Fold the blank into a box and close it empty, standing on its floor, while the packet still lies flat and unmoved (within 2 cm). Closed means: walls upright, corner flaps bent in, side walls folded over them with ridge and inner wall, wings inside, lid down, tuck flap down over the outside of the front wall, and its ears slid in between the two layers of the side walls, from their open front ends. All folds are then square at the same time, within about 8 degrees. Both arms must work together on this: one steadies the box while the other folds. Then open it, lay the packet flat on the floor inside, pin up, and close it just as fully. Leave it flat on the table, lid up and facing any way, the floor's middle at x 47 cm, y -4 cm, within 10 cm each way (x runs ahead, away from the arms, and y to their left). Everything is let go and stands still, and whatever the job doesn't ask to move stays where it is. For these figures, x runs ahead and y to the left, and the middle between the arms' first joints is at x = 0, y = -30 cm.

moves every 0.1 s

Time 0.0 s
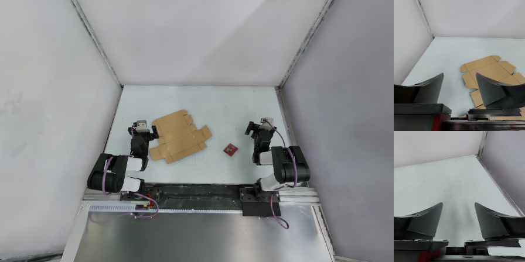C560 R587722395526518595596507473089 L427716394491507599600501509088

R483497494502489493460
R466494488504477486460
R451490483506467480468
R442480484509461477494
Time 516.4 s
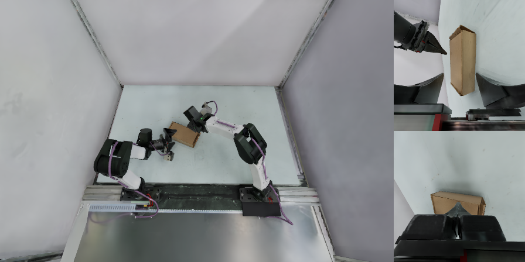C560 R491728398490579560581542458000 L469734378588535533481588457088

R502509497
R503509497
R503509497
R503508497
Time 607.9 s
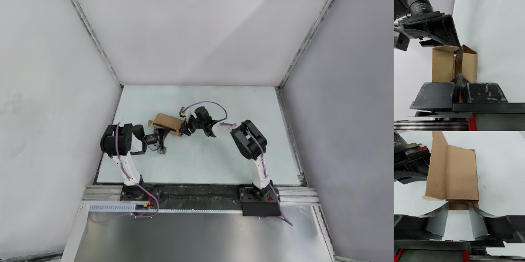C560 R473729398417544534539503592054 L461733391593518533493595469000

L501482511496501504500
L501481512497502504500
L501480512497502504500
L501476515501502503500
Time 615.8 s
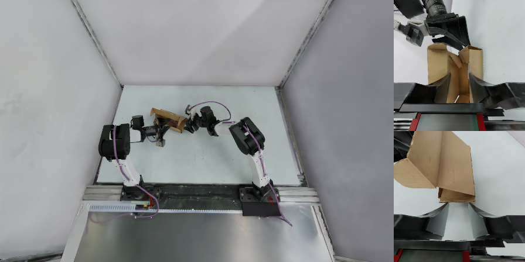C560 R478734406416538539543504590054 L460728399593523529486594470049

R493494503
R493494503
R493493503
R494494502
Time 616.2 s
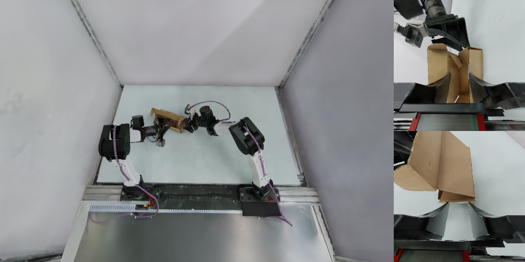C560 R477733407416538539544504590054 L460728399593523529486594470049

R496496501
R499498500
R500499501
hold
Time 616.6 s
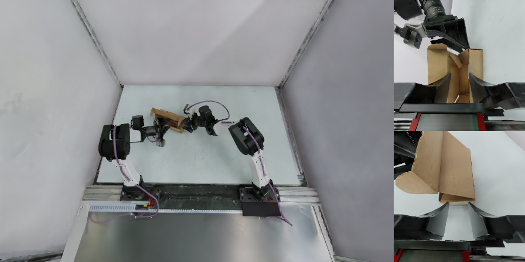C560 R476733407417539540544503590054 L460728399593523529486594470049

hold
hold
hold
hold
L500499500500500500460
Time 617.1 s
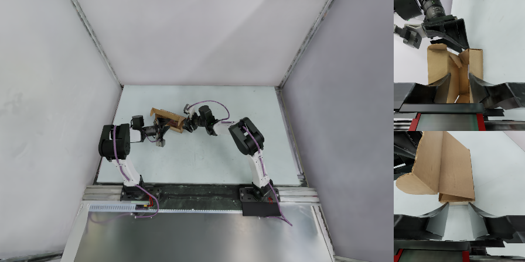C560 R476732407417539540544503590054 L460728399593523529486594470044

L500499500500500500460
L500499500500500500463
L500500500500500500490
hold
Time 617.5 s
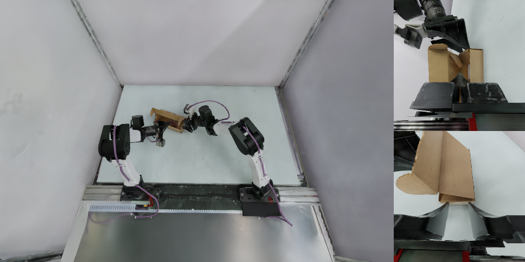C560 R476732407417539540544503590054 L460728399593523530486594470000

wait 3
L500500501
L500500501499499499500
L501499504
L503498507
L505499507
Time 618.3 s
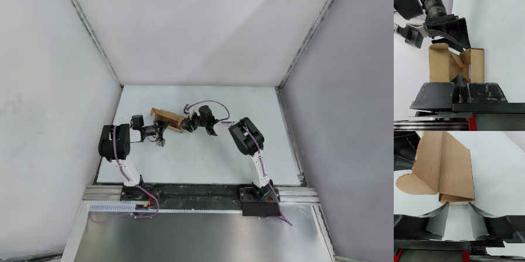C560 R476732407417539540544503590054 L460727399593522530487595470000

L505499509
L507500510499500499500
L510502510498502499500
L510502513
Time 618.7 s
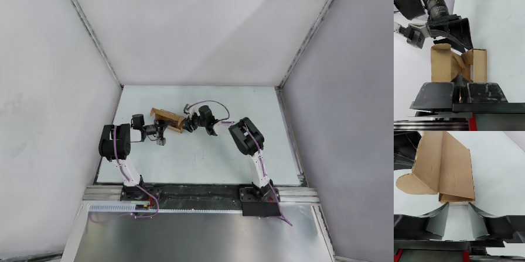C560 R476732407417539540544503590054 L461726401593521530488595471000

L510504515499502499500
L511505510
L513505505
L514503502498502500500
